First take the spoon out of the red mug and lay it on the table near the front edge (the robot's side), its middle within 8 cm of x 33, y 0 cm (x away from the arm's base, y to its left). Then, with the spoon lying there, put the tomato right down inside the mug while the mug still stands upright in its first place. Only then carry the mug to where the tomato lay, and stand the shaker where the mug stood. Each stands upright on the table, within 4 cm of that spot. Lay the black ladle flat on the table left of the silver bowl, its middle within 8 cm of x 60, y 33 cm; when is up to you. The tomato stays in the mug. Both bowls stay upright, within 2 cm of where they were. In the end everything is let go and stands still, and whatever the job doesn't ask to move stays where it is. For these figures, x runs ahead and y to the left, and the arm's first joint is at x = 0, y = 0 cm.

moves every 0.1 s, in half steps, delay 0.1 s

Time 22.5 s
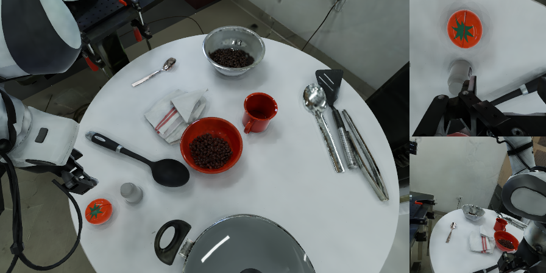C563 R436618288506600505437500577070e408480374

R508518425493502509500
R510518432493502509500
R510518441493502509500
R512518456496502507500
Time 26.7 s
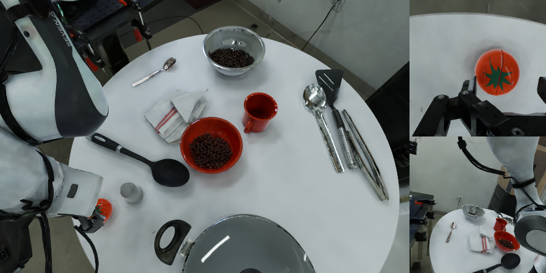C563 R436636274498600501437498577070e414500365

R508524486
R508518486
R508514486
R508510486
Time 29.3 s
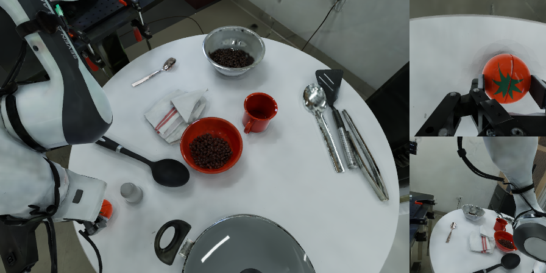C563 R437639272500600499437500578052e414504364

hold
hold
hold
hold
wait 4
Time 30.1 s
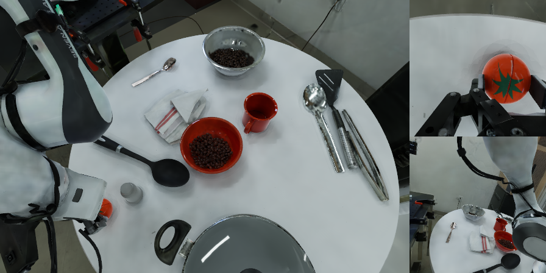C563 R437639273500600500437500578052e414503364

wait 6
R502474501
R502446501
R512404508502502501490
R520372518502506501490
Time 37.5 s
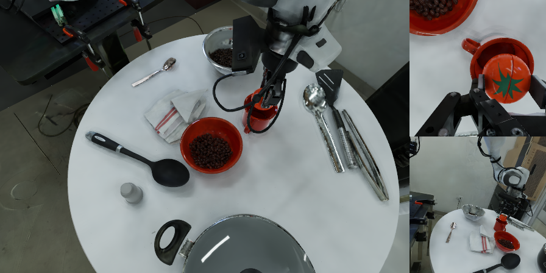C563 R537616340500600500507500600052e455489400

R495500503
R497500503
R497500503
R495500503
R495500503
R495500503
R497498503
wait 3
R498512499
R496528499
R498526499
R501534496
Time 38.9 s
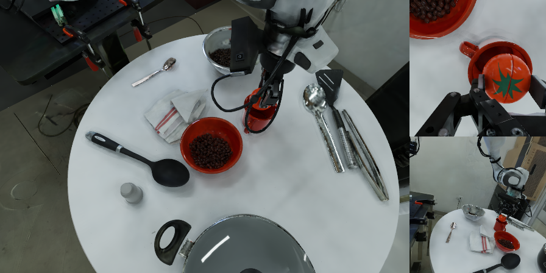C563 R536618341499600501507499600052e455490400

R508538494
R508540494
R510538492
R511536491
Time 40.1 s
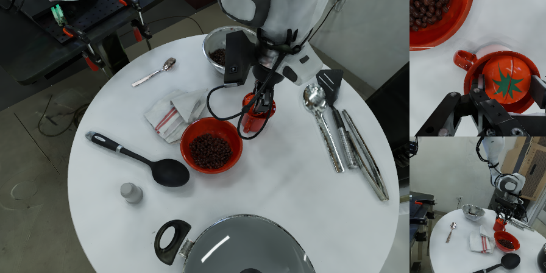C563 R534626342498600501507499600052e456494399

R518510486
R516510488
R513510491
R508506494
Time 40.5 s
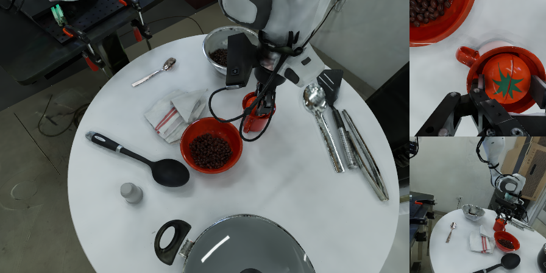C563 R536627340499600500507500600052e457495399

R505502497
hold
hold
R498496501
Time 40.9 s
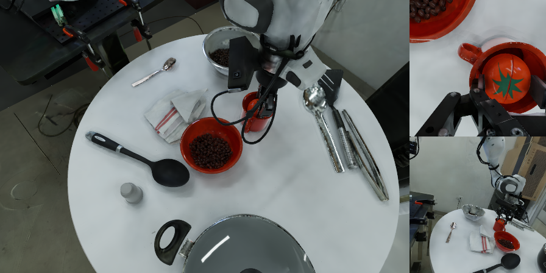C563 R537627340500600500507500600052e457497398

R497498503
R497498503
R497498503
R497498503
R497498503
R497498503
R497498503500500500514
R497498503500500500509
R497498503500500500509
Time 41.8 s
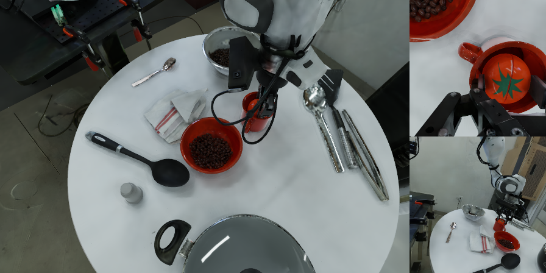C563 R537627340500600500507500600057e457497398

R497498503
R495502505
R495502505
R495502503
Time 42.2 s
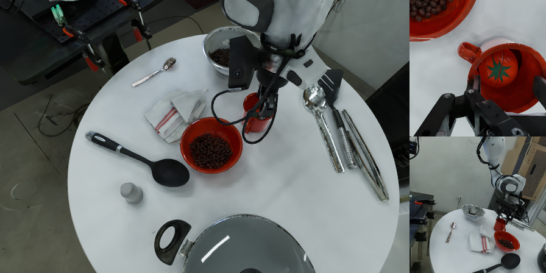C563 R537627340500600500507500600061e457496398

R495502503
R495502503
R497500503
R497500503
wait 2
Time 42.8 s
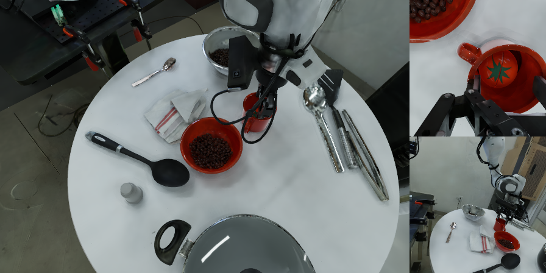C563 R537627340500600500507500600061e457496398

hold
hold
hold
R500480500500500500479
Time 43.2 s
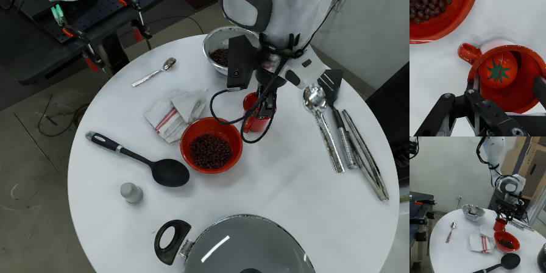C563 R537627340500600500507500600061e457496399

R502460501500500500479
R502448515500500500482
R501438527500500500492
R497452547
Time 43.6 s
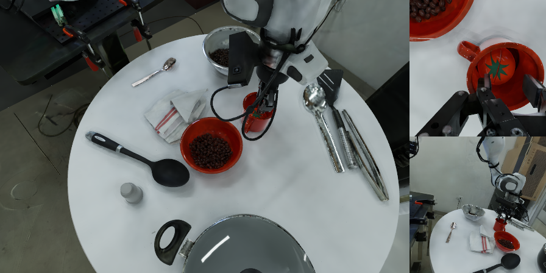C563 R537623342501600500506500600039e457493400

R496470559
R496498553
R496518538
R497522518
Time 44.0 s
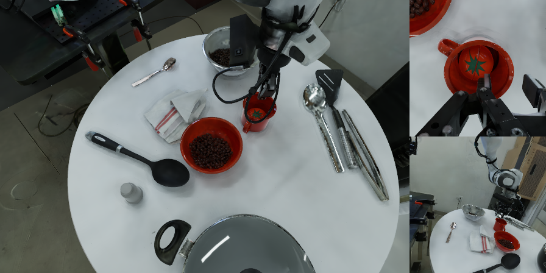C563 R537622350500600501504499600039e456488403

R499524502
R504522493498506499500
R509522488498506499500
R514522487498506499500
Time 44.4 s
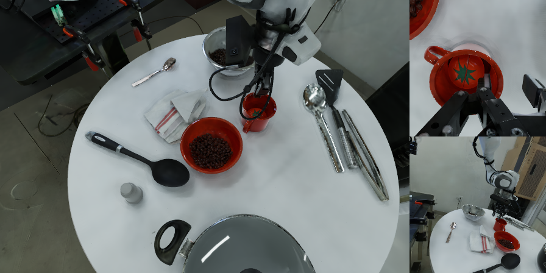C563 R535625352499600501505499600039e457489404

R516524486497506497500
R516524486497504497500
R519526484
R518524486
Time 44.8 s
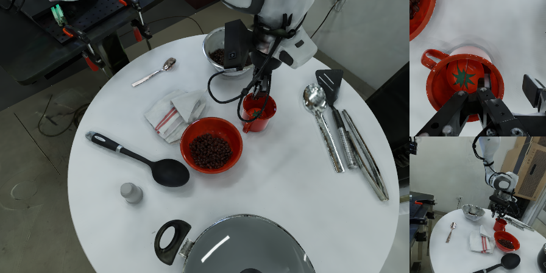C563 R534627353499600501505499600039e457490403

R519518484
R521512485
R521508485
R523506484
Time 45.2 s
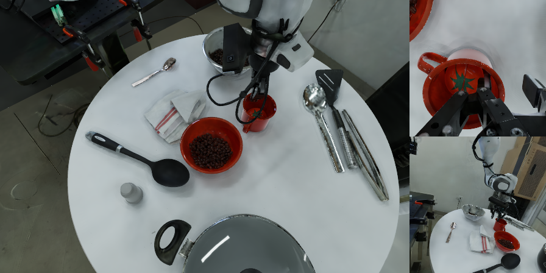C563 R534629353499600501505499600039e458491403

R523506484499504498460
R521506485498504499460
R516506488498504499463
R508504492500502500473
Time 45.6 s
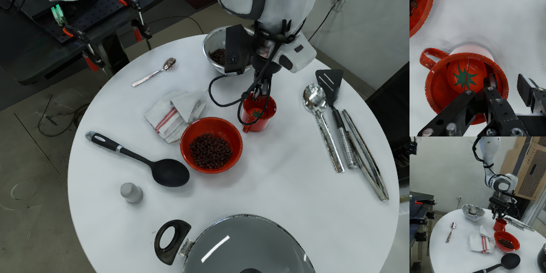C563 R536630351500600500506500600017e458492403

R501502496499500502482
R499498498499500502492
R494500500
R491502502
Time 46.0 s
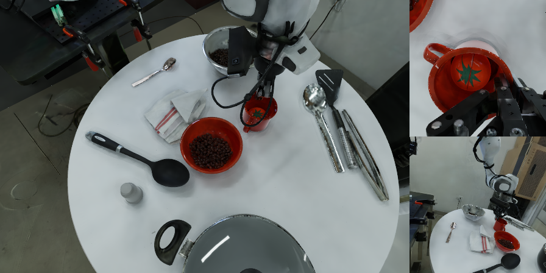C563 R538629350501600500507500600004e459493403

R491504502
R491504504
R491504504
R493504504
R493504502
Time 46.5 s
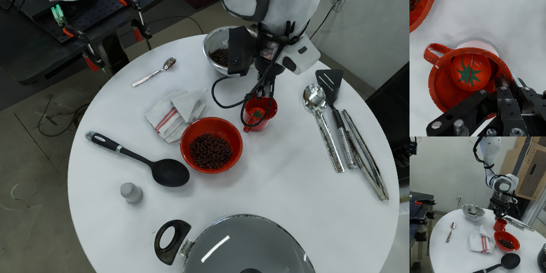C563 R538629350500600499507501600004e458493403

R493504502
R493504502
R493504502
R493502502
R493502502
R493502502
R495502503
R495502503
R495502503
R495502503
R495502503
R495502503
R495502503
R495474503
R495444503
R494398500
R496354499
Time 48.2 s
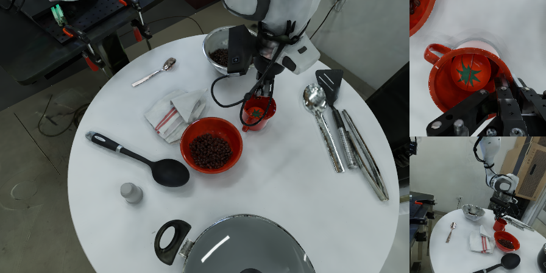C563 R536628351498600501507499600004e457491403

R491318489
R489344493
R476342489497498495496
R452354479497496495496
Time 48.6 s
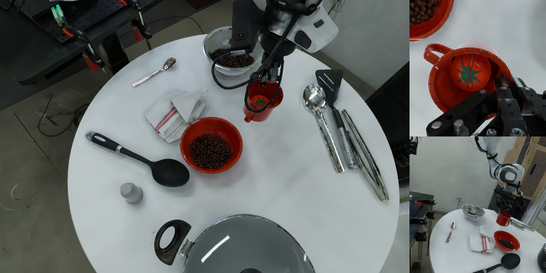C563 R536609349497600501508499600004e453481405

R431354463497496495496
R420374453498494493496
R414394449498494493496
R415414454498492493496
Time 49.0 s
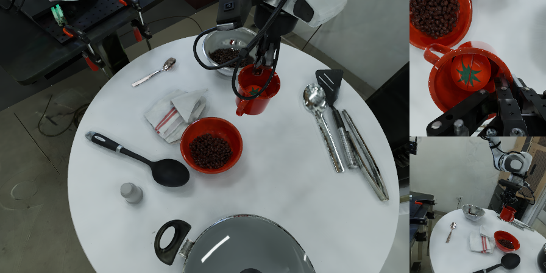C563 R525594342497600501509500600004e445472406

R440436471498492493496
R441450471498492493496
R441458467498492493496
R433460459498492493496
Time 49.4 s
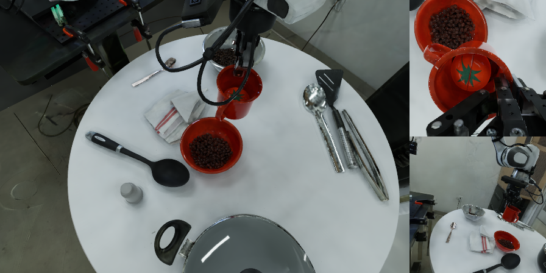C563 R515590336496600501509499600004e439467405

R446460462496492491496
R445460460496492491496
R445460458496492491496
R439462452495492488496
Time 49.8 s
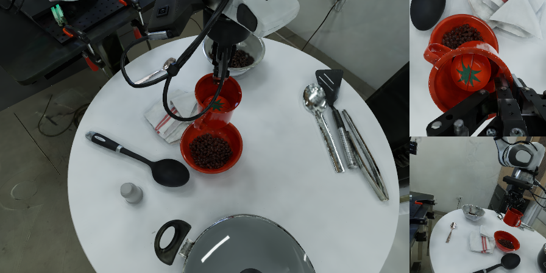C563 R504590329495600502508498600004e436465403

R453464460495492488496
R450464457495492488496
R450464457495492488496
R443466451495492488496
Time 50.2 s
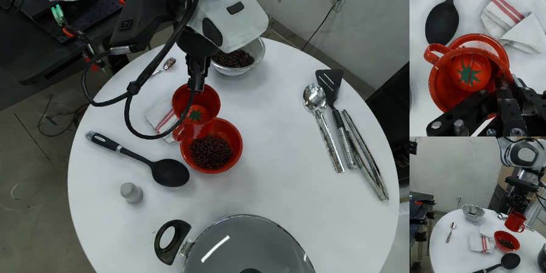C563 R494590323494600503507498600004e432464401

R457466459493494488496
R454466456493494488496
R453466454494494486496
R446466448494494486496
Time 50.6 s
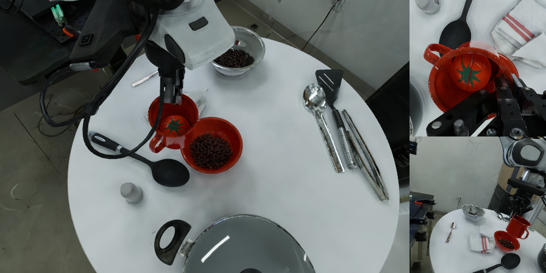C563 R483590317494600503507497600004e429464399

R458466455494494486496
R455466452493494488496
R456466450493492488496
R448466446493492488496
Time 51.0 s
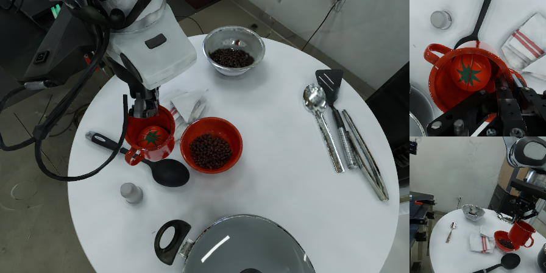C563 R473590310494600503506497600004e426463397

R461466454493494488496
R458466449493494488496
R455466446493494488496
R448466440493494488496
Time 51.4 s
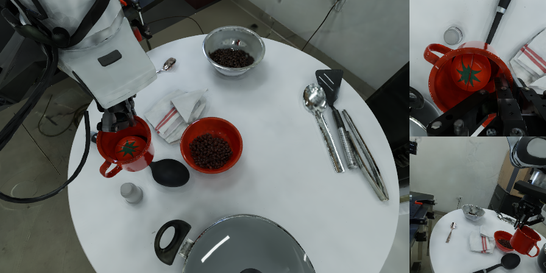C563 R463589304495600504506497600004e423463395

R461466446491494487496
R460466441491494487496
R460468435491494489496
R454468427491492489496
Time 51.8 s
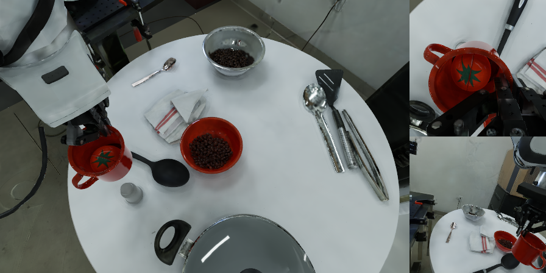C563 R453589299495600504506496600004e420464393

R466470435492494490496
R463484432492494490496
R461496431494494492496
R456506428494492492496
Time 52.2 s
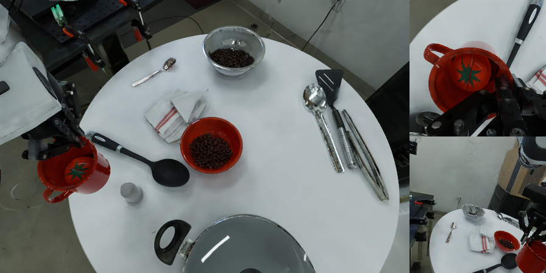C563 R444589293496600503505497600004e417465390

R463528432494492492496e483532458
R474548437492494492496
R493550444492494492496
R509560451490494491496
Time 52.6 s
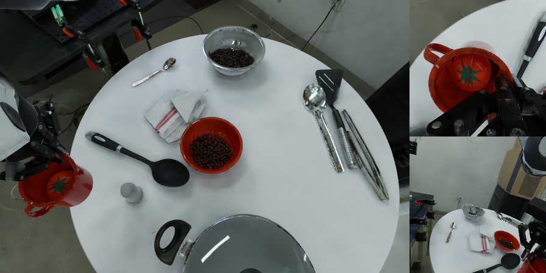C563 R434597288496600505505496600004e416469385

R522566456490494491496
R528552460489494489496
R527558462489494489496
R525562461489494489496
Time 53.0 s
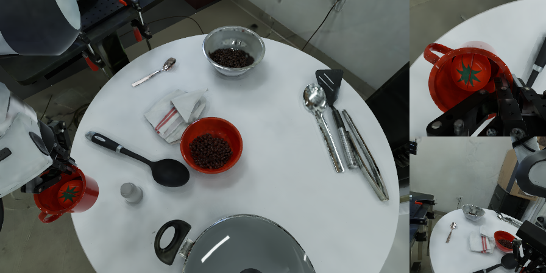C563 R434609288495600505504496600004e417476379

R523548461491496489496
R524548459491496489496
R524540459489496489496
R526534457489496489496
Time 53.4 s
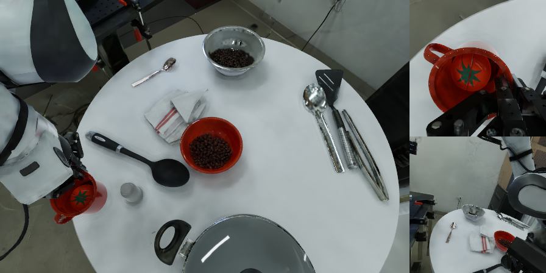C563 R434620288495600505504495600004e418481376

R526520459488496491496
R526514459488496491496
R526506459488496491496
R525502461489496489496
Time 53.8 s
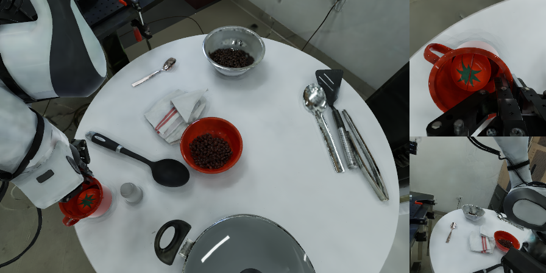C563 R434626288495600505504495600004e419486373

R523498461491496489496
R523498461491496489496
R523498461489496489496
R523500463489496489496
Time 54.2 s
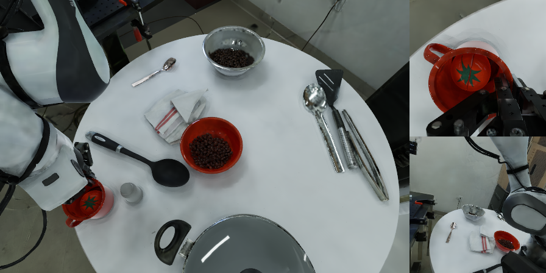C563 R434628287496600505504496600004e419487372

R522506465490496491496
R522504467490496491496
R521504468490496491496
R521504468490496491496
R521504468490496491496
R521504468490496491496
R521504468490496491496
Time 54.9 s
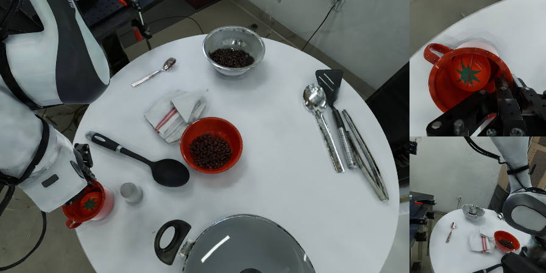C563 R435629286496600503504497600004e419488372

R518502474492496492496
R513500483495498495496
R507498491
R505498495
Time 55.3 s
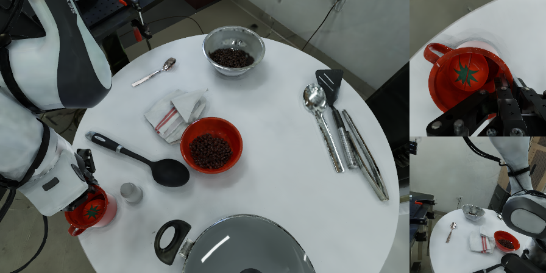C563 R437629283499600500502500600004e419489371

R505498497
R502498499
hold
hold
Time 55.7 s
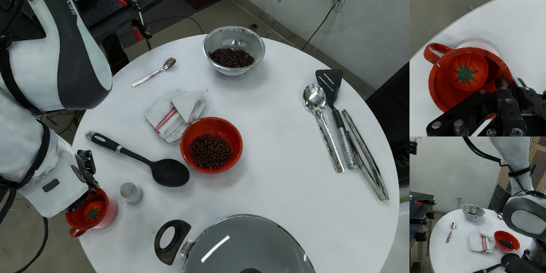C563 R437629283500600500502500600004e419490371

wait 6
R501498502500500500528
R501498502500500500528
R499498502500500500527
R498494499500500500517
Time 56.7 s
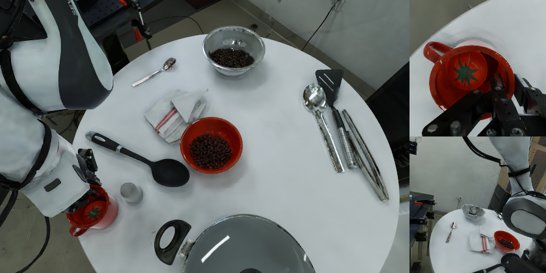C563 R438630283500600500502500600023e418490371

R495492496500500500509
R497492497
R497492497
R498494499
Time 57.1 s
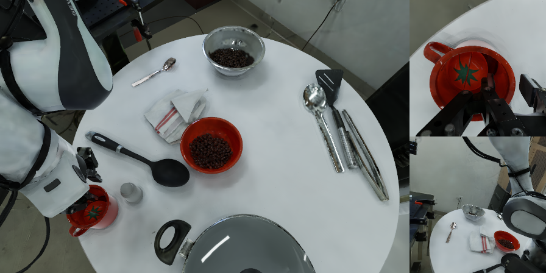C563 R437630283500600500502500600032e418490371

R499494502
R499496504
R499496504
R499496504
R499468504
R499440504
R521410506502496501528
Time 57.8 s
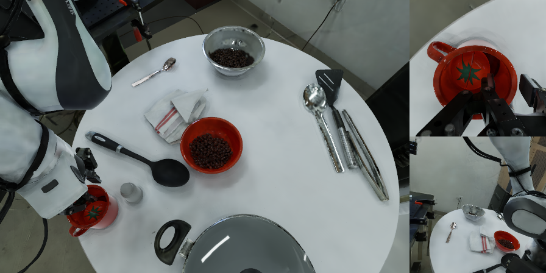C563 R438627282500600499502501600032e418488372

R540390511501492502528
R555416517501488502525
R556452522501486504516
R546488523502488507507
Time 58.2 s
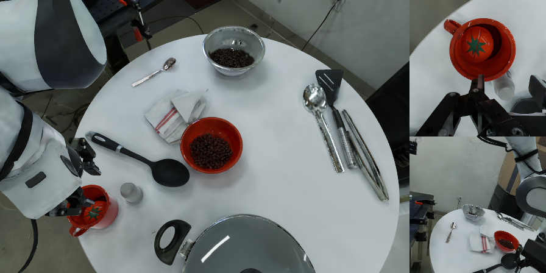C563 R446613281503600499498501600060e419483375

R532510521502490507500
R520516516502492507500
R512516509502494507500
R509516507501496504500
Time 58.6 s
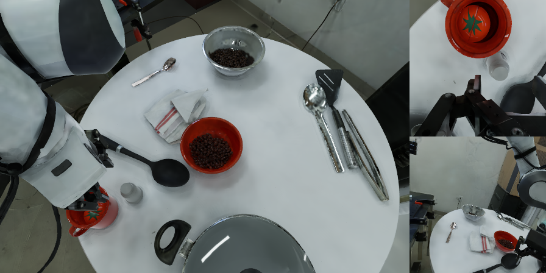C563 R451613283502600500493501600060e421481377

R510516503501496504500
R512516501501496504500
R516516500500494506500
R519516499500494506500
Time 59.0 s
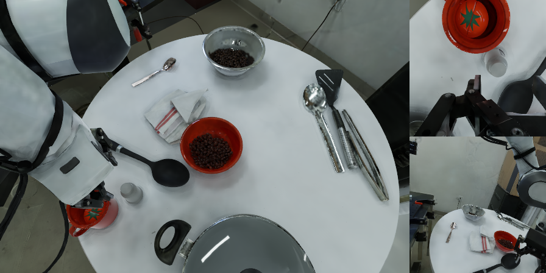C563 R453613284502600500492500600060e422482377

R514516495500496506500
R508516494501496504500
R502514494
R498514493
